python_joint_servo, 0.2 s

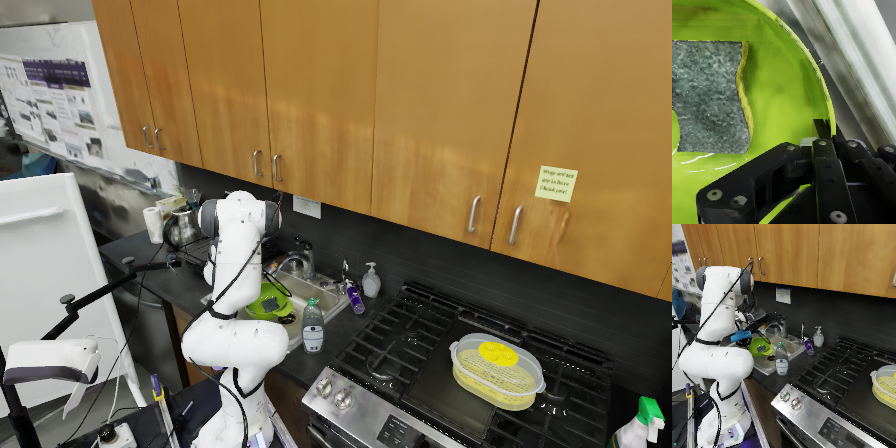R joints 53 30 16 -120 -35 150 23, 223 549 175, 18 2 -98, -95 28 -16, 4. Camera -210 -722 1145, 52 74 -42, 82 -58 0
arm.servo_j([0.927, 0.522, 0.277, -2.096, -0.607, 2.612, 0.394])
arm.gripper.move(0.004)

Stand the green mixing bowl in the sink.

arm.servo_j([0.988, 0.687, 0.259, -1.868, -0.589, 2.515, 0.434])
arm.gripper.move(0.000)
